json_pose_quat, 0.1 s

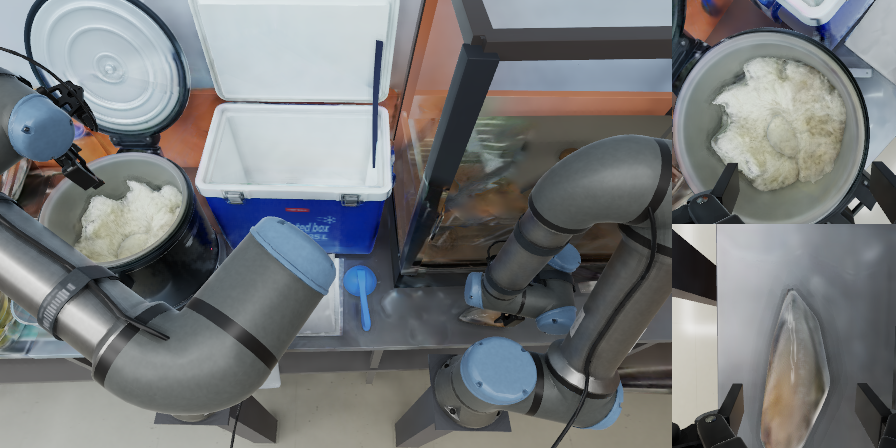R 241 -446 79, -1 17 -99, 100 6 0, 76. L 328 481 554, 26 0 -97, -74 -64 -20, 87. Camera -181 -18 1159, 54 2 -84, 2 -100 -1
{"right": {"position": [0.241, -0.446, 0.079], "rotation": [0.061, -0.682, -0.727, -0.057], "gripper": 0.076}, "left": {"position": [0.328, 0.481, 0.554], "rotation": [0.054, -0.898, 0.420, -0.120], "gripper": 0.087}}

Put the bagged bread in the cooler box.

{"right": {"position": [0.243, -0.447, 0.071], "rotation": [0.060, -0.707, -0.702, -0.059]}, "left": {"rotation": [0.053, -0.898, 0.420, -0.120]}}
